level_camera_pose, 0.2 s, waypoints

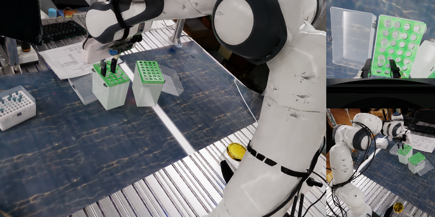R -51 613 763, 2 100 -1, 69 0 73, 30. Camera 774, 16 69 71, 97 -23 0
R487653441502600499569500573030

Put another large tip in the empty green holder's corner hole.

R487656442501600500569500573031
